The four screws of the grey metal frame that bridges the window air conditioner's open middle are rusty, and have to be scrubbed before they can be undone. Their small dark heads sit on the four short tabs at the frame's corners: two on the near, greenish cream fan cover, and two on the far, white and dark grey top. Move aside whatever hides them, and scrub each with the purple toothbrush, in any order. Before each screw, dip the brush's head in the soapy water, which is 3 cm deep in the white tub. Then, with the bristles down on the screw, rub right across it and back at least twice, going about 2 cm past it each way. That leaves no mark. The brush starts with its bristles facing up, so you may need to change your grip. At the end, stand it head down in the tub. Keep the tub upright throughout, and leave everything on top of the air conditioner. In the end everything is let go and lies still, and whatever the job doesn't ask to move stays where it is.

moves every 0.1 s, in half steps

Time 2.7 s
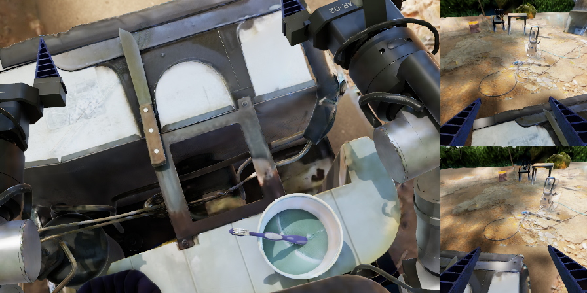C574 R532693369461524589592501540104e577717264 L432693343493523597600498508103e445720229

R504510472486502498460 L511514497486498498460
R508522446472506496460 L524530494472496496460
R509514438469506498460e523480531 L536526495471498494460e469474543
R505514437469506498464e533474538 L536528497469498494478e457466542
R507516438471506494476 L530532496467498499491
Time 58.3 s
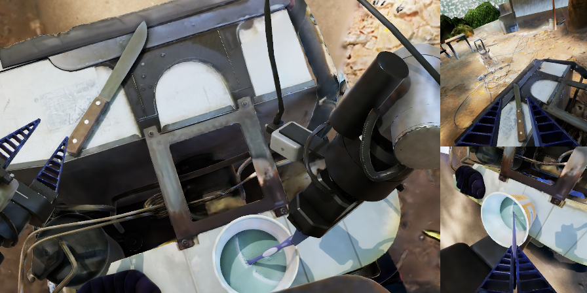C574 R526720282460586468567552554006e612672288 L449700316546520586583525450039e395665195

R501498498
R525456509491506512494
R549416519481512524494
R561414535480518528494
R561422535479518530494
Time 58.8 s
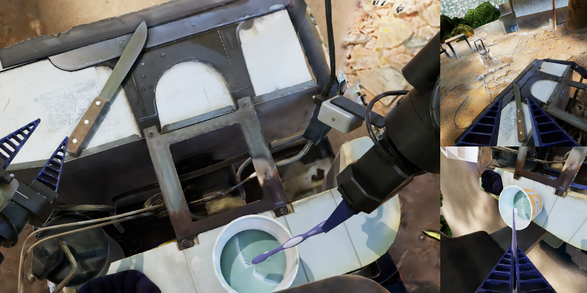C574 R535704285443572460559569542006e622666279 L449700316546520586583525450039e395665195

R556458546485518523494
R548492559489516516494
R544502558490516514494
R542514553489516516494e508506486
R541530548489516516494e506510485
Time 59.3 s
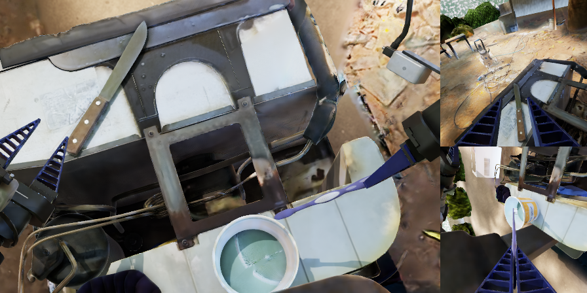C574 R547702299427558463551581528006e627667272 L449700316546520586583525450039e395665195

R545540548490518514494
R535552524492516514494
R528564504492516514494
R524566494492516514494
R523566492492514512494
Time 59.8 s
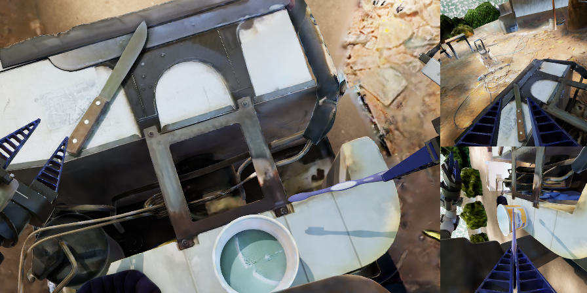C574 R555717302416546471543589516006e628674266 L449700316546520586583525450039e395665195

R522568489494514513494
R519566491494514513494
R512542493496510507494e501512488
R508534494497506503494e499506496
R510540494497504503494
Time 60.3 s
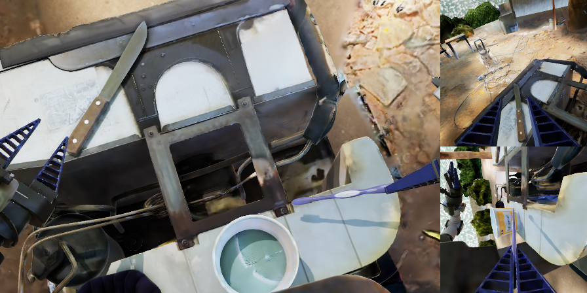C574 R559729301410538477536592511006e628680261 L449700316546520586583525450039e395665195

R506542491495504505494
R506532493
R503524497499502502494
R501520498499502502494
R501520496498502501494
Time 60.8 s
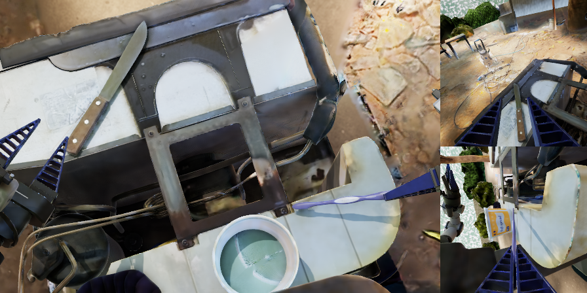C574 R560736300409535479534593509006e626685260 L449700316546520586583525450039e395665195

R504518495498502501494
R501512496
R501514496
R501518498
R499512498e500496506
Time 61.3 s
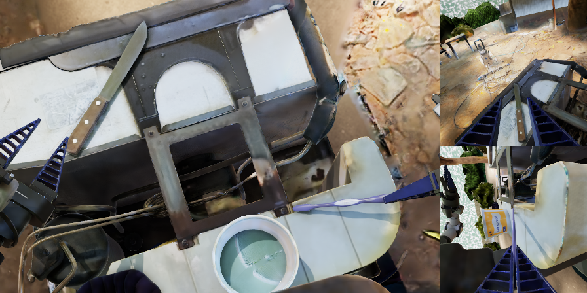C574 R560739300408535479534594508006e625686260 L449700316546520586583525450039e395665195

R499506498e503492505
R501504498
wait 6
R502496501
R502490501
R488492499
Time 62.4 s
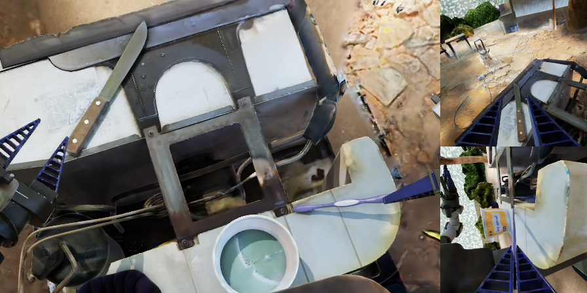C574 R560739299409535479534594508006e626685261 L449700316546520586583525450039e395665195

R474494495
R465496492
R463496492
R452504487
R445510483
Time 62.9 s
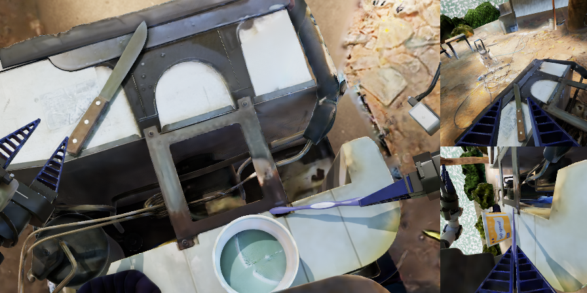C574 R551738298409535480534594508006e626686260 L449700316546520586583525450039e395665195

R488506492
R536498506
R560498516
R563500519
R543500516
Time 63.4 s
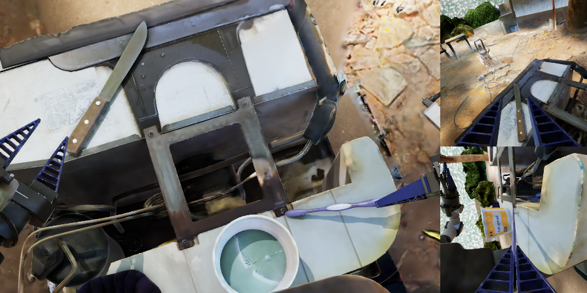C574 R558739298409534478534594508006e626685261 L449700316546520586583525450039e395665195

R522496512
R495494503
R478494498
R467496493
R463496492
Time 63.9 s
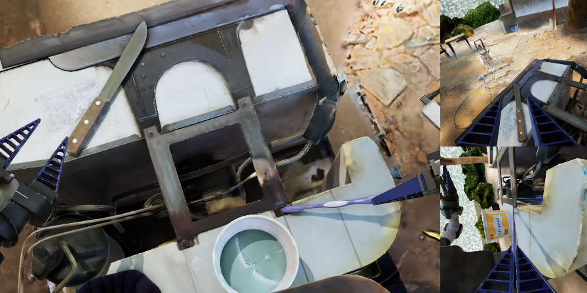C574 R555738299409535479534594508006e626685260 L449700316546520586583525450039e395665195

R452504487
R444510485
R488504492
R536498504
R560500514
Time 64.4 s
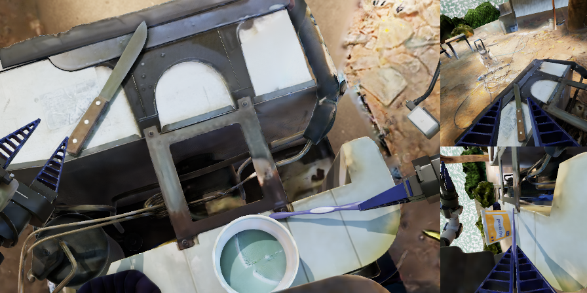C574 R553739297409534478533594508006e626686260 L449700316546520586583525450039e395665195

R563502519
R543498518
R521494514
R495494503
R478494498
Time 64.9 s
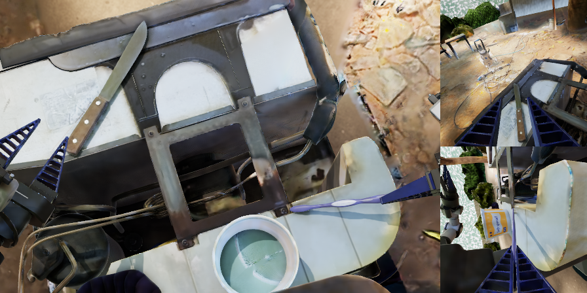C574 R559738299409535479534594507006e626685261 L449700316546520586583525450039e395665195

R467496493
R463498492
R452504487
R445508483
R489504493
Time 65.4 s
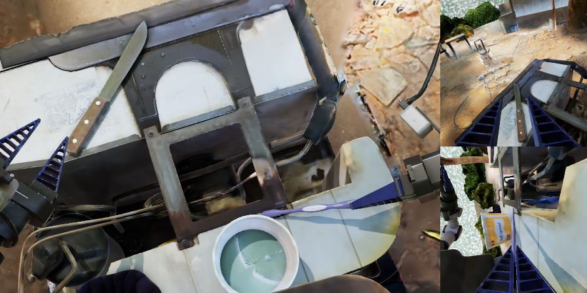C574 R549739297409535479534594508006e626686259 L449700316546520586583525450039e395665195

R536498506
R558500516
R555500517
R545502517
R525472521
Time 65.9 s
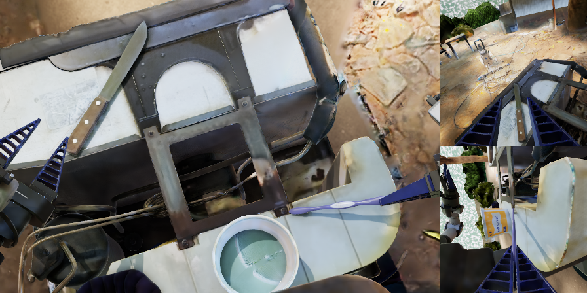C574 R559739299409534478534594508006e626685261 L449700316546520586583525450039e395665195

R511440522
R502452515
R499484502
R498496499
hold
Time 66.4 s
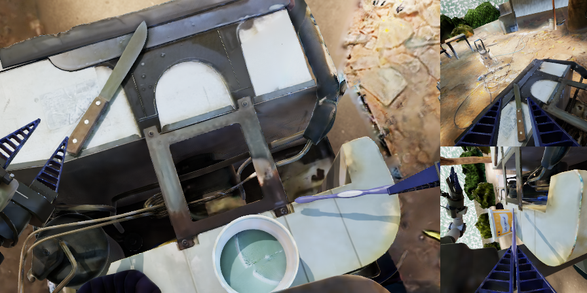C574 R560732301409535479534594508006e627680263 L449700316546520586583525450039e395665195

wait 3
R485452510504488493494
R470408519507476481494
R461388521512468478494
R460392516512466478494
R451410489513468476494
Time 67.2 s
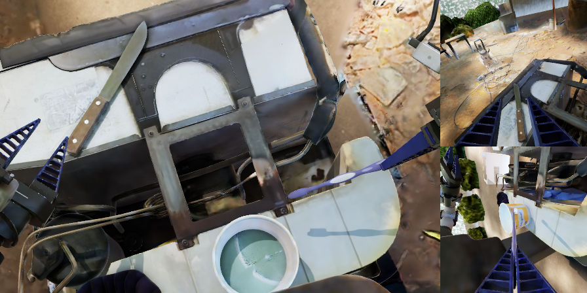C574 R552709305423551463546586521006e625669274 L449700316546520586583525450039e395665195

R440426463515470477494
R447460444514474481494
R455482444512480487494e497462510
R462494442509484488494e498468508
R460514450511486482494
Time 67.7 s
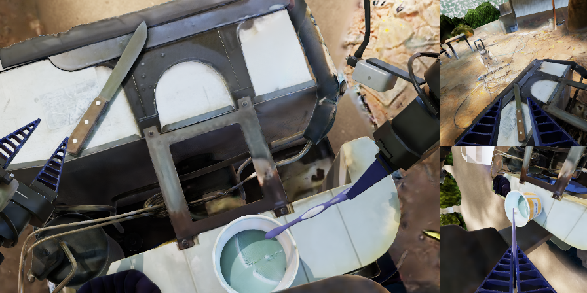C574 R539701292439566456554575539006e622660280 L449700316546520586583525450039e395665195

R458538457516488479494
R455542461515488481494
R461548467515488483494
R463556475515490483494
R465558478513492483494
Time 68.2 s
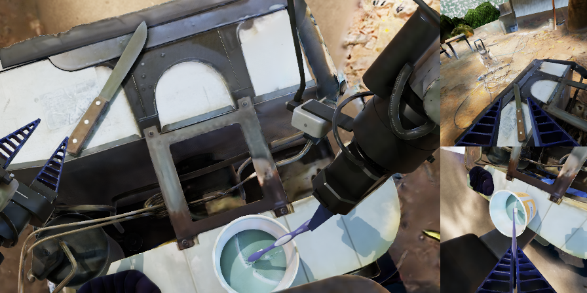C574 R530713286454580462562559551006e616663286 L449700316546520586583525450039e395665195

R468546479512492487494
R476536481509494490494
R489522489504496495494
R497512495
R500502500
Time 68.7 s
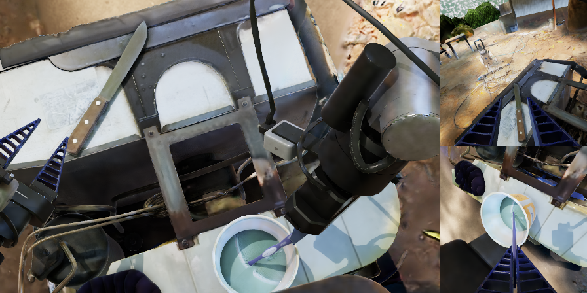C574 R525720283462586466564551557006e611666290 L449700316546520586583525450039e395665195

R500496500
R524454513490504514494
R549416526481508526494
R554416544478514527494
R544424543476512527494
